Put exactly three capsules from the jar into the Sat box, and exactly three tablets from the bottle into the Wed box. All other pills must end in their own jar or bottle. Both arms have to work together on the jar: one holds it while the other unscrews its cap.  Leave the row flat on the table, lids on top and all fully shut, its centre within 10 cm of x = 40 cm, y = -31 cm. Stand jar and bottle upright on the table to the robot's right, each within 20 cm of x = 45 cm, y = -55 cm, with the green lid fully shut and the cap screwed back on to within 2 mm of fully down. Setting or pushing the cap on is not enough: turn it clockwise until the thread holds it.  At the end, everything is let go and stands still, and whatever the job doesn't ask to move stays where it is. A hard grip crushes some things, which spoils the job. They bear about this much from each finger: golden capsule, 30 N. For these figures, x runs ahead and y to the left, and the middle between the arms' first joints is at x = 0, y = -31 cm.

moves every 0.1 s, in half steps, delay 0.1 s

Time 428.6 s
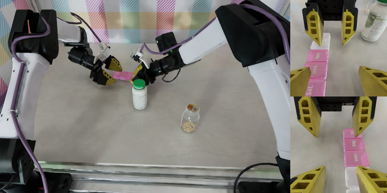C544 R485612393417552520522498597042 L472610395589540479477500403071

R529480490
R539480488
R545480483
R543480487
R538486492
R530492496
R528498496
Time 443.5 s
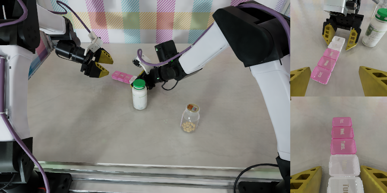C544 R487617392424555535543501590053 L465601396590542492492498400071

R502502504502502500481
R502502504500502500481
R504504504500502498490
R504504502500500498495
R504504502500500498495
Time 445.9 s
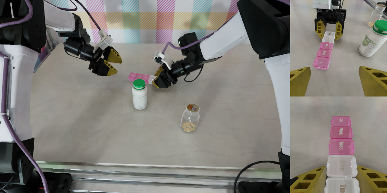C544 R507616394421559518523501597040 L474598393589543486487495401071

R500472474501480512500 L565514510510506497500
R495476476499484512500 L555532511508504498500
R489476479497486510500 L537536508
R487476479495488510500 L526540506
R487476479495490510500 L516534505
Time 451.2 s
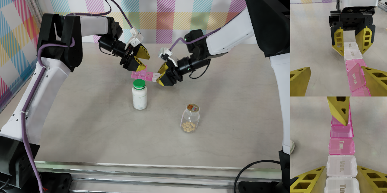C544 R510612392417554511513500599040 L502602407589541480478500402071

R502508500 L485514517494498506500
R509508509 L484502499490498507500
R511508513 L484486495492498506500
R511506513504504498500 L463470488494490504500
R509506513 L445458485494482504500
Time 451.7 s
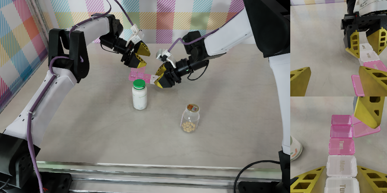C544 R508612389416553507510503599040 L502602410589541480478500402071

R507506512 L437446490502484504500
R505506510 L450416529528488498500
R505506510 L462418536532494496500
R505506510 L469444516522498499500
R504506508 L474460506516500501500
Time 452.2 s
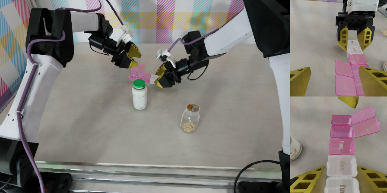C544 R508612390416553508510502599040 L493600407590541484486492401071

R504506506 L474460500514500501500
R502506502 L474456498512500501500
R500504500 L472452498512500501500
L472448500512500501500
L476448497510500501500
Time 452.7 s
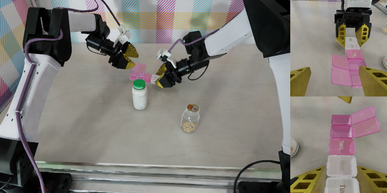C544 R509613391416554509511501599040 L490600407590541484485495401071

L482450497508500502500
L486452499508500502500
L488450499510500501500
L488450501510498501500
L488452501510498501500
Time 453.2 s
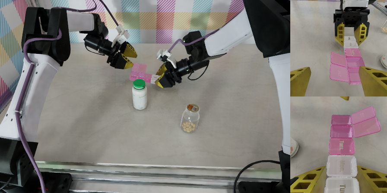C544 R509613391416554509511501599040 L489600406590541484485494401071

L490458501508498502500
L492478502
L496502500
L498514498
L500514500
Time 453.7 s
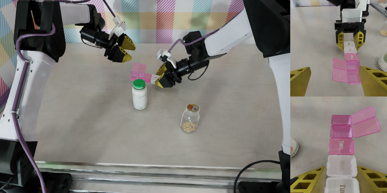C544 R509613391416554509511501599040 L487592406590541487486500401071

L500514500
L500512500
L500512500
L500512500
L500510500
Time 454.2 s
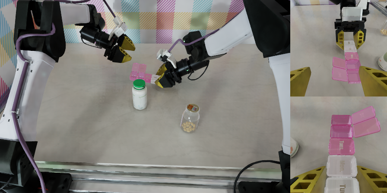C544 R509613391416554509511501599040 L487592406590542487486500401071

L500510500
L500510500
L500508500
L500508500
L500508500
L500508500
L500508500
L500506500
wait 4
R498500496
R493502490
R487504481
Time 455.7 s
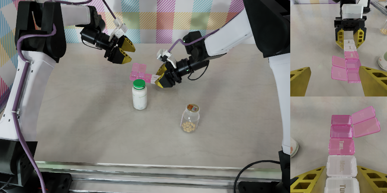C544 R509613390416554509511501599040 L487594406590542487486498401071

R480504475
R474502472 L502490492502500502500
R468496474 L501480484502498506500
R474500475 L502458464503496512500
R481502477 L501424452509494515500
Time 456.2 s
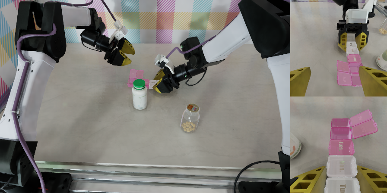C544 R506616387416553509510500599040 L486597404589543485486493401071

R487504481496504496500 L504376442519490519500
R493506482496504494500 L512354435525488523500
R495506482496504494500 L517364423526482526504
R497508484494504494500 L517384421522476529500
R497508484494504492529 L513414419522464527505
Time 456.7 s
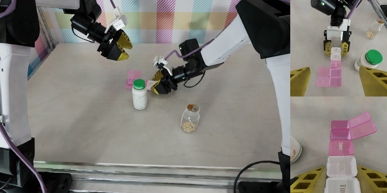C544 R505616386415551510511499599040 L486581390583554489491494401072

R497506482494504492529 L509430423524452525500
R497504484494502494518 L508452427527438516500
R497498490496502496500 L508460439534426506500
R502484496 L506480460537418490500
R504476498 L503490482541412478500
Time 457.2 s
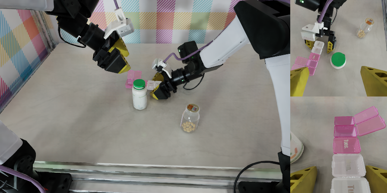C544 R504618384416553509511500599068 L487575362570570512517500401076

R510456495 L500504506540414464500
R516436497500502500500 L501508522541418453500
R528406496503504510505 L500508536541426445500
R538388494505504520505 L503502544542434439500
R553378483504504534506 L507484550542442439500
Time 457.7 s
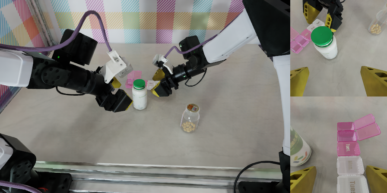C544 R505613383416554509512502599070 L484593350562567541551505414076

R563372478505504546500 L511468551544450439500
R566370464509500554500 L515448551543460443500
R563364456516496559500 L515432549541468447500
R553368453521492557500 L519408549539476454500
R547376453523488551500 L519404541538484460500
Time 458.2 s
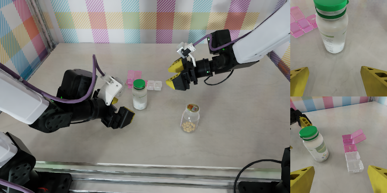C544 R519595375407533515519508598076 L482608351559555560571501430076

R534396464524486539500 L516410533532488468500
R524414472524486529500 L511428523526490474500
R515434483521490519500 L507438518521490479500
R509450489517492513500 L507440516521492479500
R508460496514494507500 L505444516519492481500
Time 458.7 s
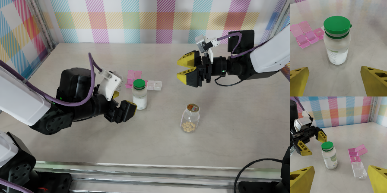C544 R524585369402515513515507599076 L484603354560546565573500432076

R508466498514496505500 L507446516519494481500
R508468500512496505500 L509450513517498485500
R508470500512498505500 L509460509513500487500
R506476502512498503500 L506472506509500491500
R504484500508498502500 L504486504506500496500
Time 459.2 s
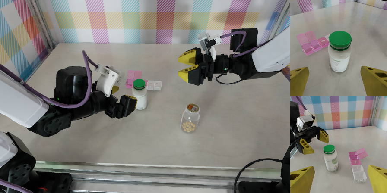C544 R525582368402513512513504599076 L484598355561538570576500434076

R502494500
hold
L500508498
L500508498
L500508498
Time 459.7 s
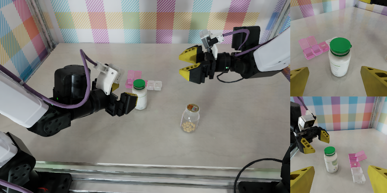C544 R525580368401511511512502599076 L485595356562534571576500435076

L500508498
L498508500
L498508500
L498506500
L498506500
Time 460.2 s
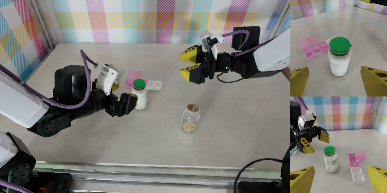C544 R525580368401511511512500599076 L485596356562534571576500435076

L498504500
hold
hold
hold
hold
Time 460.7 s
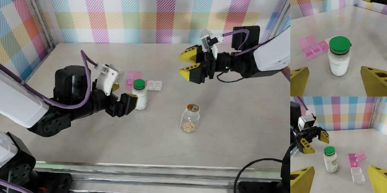C544 R525580368401511511512501599076 L485596356562535571576500435076

hold
L504508502
L510512503
L519520513500502500500
L527516522
L542510534506504494500
L555498547511504489500
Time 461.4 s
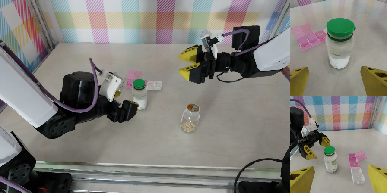C544 R525580368401511511512501599076 L485605356559543568576500435076

L561482552515504487500
L557480549515504487500
L546474537513504487500
L540476530511504489500
L529476518509502491500
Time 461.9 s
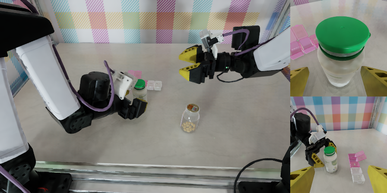C544 R525580368401511511512501599076 L492609363560541569575500434076

L523478513508502494500
L519478509508502494500
L519480509506502494500
L519480509506502494500
L519480509506504494500
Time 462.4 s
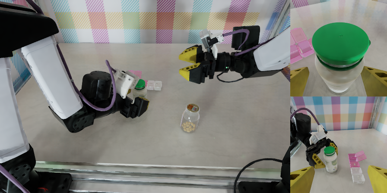C544 R525580368401511511512501599076 L493608364561539569575500434076

L514484507506502496500
L508490504
L504498500
hold
hold
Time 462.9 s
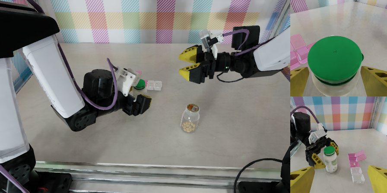C544 R525580368401511512512501599076 L495606365562536570575500433076

hold
hold
L500500500500500500467
L500500500500500500467
L500500500500500500482
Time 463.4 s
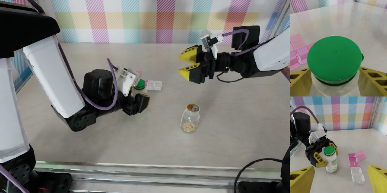C544 R525580368401511512512501599076 L495606365562536570575500433055

L500500500500500500495
L500500500500500500495
L500500500500500500495
R498500500510498501500 L500500500500500500505
R498500500520498501500
R496500502544494499500
R494504500564490498500
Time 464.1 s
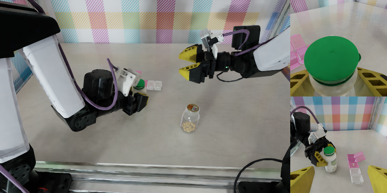C544 R525579369401511512512497599076 L495606365562536570575500433049

R490506499588486499500 L500490500
R488502497606482498500 L500482500498500498500
R486498495618478499500 L500466502491492491500
R483494491624478500500 L502450504485486483500
R483494491628476500500 L502438506472474466500
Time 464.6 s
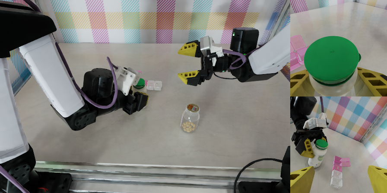C544 R525581371401508511506449586076 L496604365563535570575498434049

R481492489630478502500 L500444508459462454500
R481490487632478502500 L495460510444450441500
R479492485632478502500 L493470510436440432500
R479494483620478503500 L489474513433436422500
R479496485608480501500 L487472515435432416500
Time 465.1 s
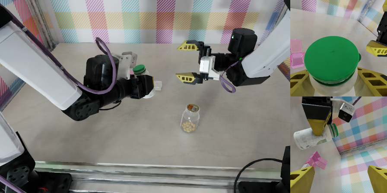C544 R523580373400502506499404528076 L500592367558531575580459455049

R481502483584484503500 L485470517439430412500
R485504483564486502500 L485464519440430409500
R487506483540488502500 L485460519446430405500
R487504483524490501500 L483458519450430403500
R487504485514492499500 L481464515457436410500
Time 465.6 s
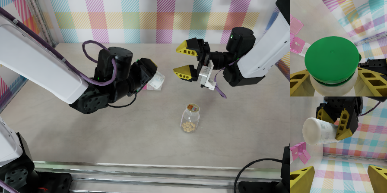C544 R522579373400501501499401485076 L502586369546531583552415503049

R489508485508492500500 L479468513461440418500
R489506485504492500500 L477476509470452436500
R489506487500492500500 L476482507477460451500
R489506489 L476490503484472471500
R494506492 L478492501489482485500
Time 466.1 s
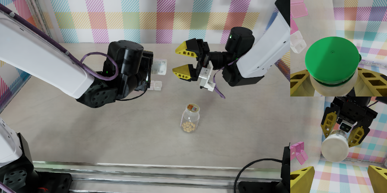C544 R521579372400501499500402480076 L503581372536529589509404528049

R498504496 L480492501494488492500
L482492499496490496500
L484490499498492498500
L484490499498492500500
L486492499498494500500
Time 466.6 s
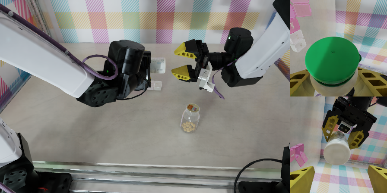C544 R521579371400500497500402479076 L501581372533530590500405532049

L490494501
L496500500
hold
hold
hold
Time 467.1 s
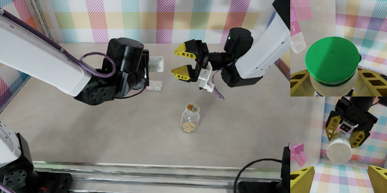C544 R521579371400500497500402479076 L500580372531531590500405533049

hold
R494502500
R490504501
R476504499
R466504500
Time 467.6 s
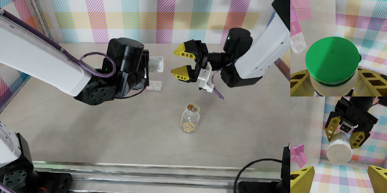C544 R520579371400500496500402480076 L500580372531531590500406533049

R452502503498504500500
R444500509498506500500
R447500515500508498500
R453500519500510498500
R467500520500510498500
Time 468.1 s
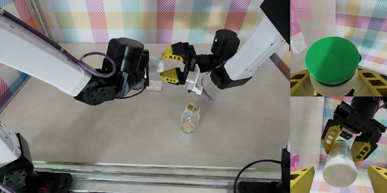C544 R510580368400500493501402481076 L500580372531531590500406533049

R477500519500510500500
R487500519502510500500
R493500518502508500500
R495498516502508500500
R497496514502506500500
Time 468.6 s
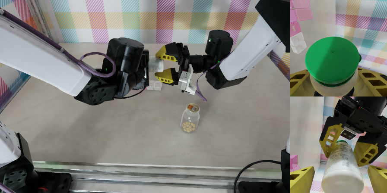C544 R506580369400501495500402482076 L500580372531531590500406533049

R497498514502506500500
R497498512
R497498510
R498500506
R498500504
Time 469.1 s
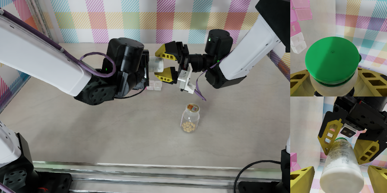C544 R506580370400501497500402482076 L500580372531531590500406533049

hold
hold
hold
hold
R500500498502500500464
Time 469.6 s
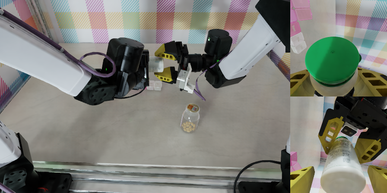C544 R506580371400501498499402481076 L500580372531531590500406533049

R500498498502500500464
R500498498500500500481
R502500500500500500492
R502500500500500500492
R502500500500500500492
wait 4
L500498500500500500531
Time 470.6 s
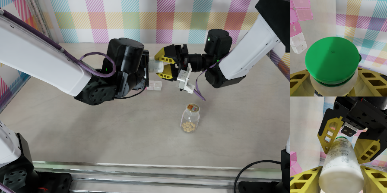C544 R506580371400501497500402481049 L500581372530531590500406533049

L502498500500500500531
L500500500500500502519
L498506498
L496510498
L496510498
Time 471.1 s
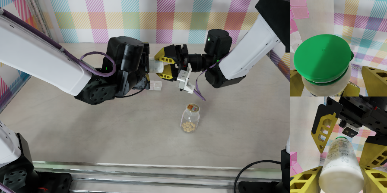C544 R506580371400501497499402481049 L500579372531529590498405532079

R500500500456500499490 L492510498
R500500498410500497490 L486510499
R500500498372500496490 L474510502
R500500500349500495490 L464510502
R500498500339500496490 L454510503
R500498500333500496490 L452506501
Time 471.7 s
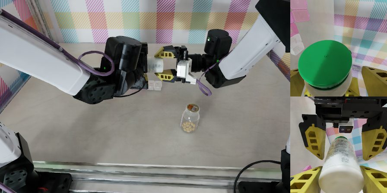C544 R506580370400501497498406535049 L498579373530530591499405532079

R500496500333500496490 L462506498
R500496500331500496490 L472506496
R500496500333500496490 L482508493
R500496500333500496490 L488508493
R500496500333500496490 L490508493
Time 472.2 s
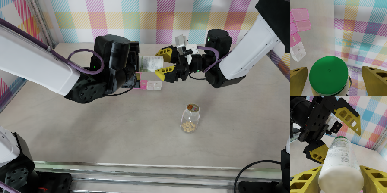C544 R506581370400501497497477597049 L493579374530530590499405532079

R500496500333500496490 L490508493
R500496500333500496490 L490508493
R500496500333500496490 L488506495
R500496500333500496490 L490504497
R500496502335500496490 L494500498
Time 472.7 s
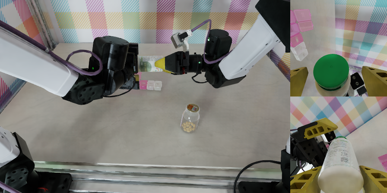C544 R506581369400500497498561579049 L492580373531531590500405533079

R500496502380500497490
R500496502426500498490
R500496502462500498490
R500496502480500499490
R500494502490500501490
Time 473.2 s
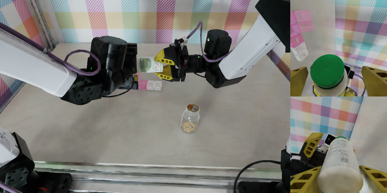C544 R506581369400501497500598522049 L492580373531531590500405533079

R500492502
R500490500
R500490500
R500492500506500502490
R500492500508500502490
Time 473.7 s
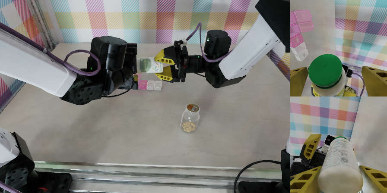C544 R506581369400501497501599516049 L492580373531531590500405533079

R500492500508500502490
R500492500506500502490
R500492500506500502490
R500494500
R500496500
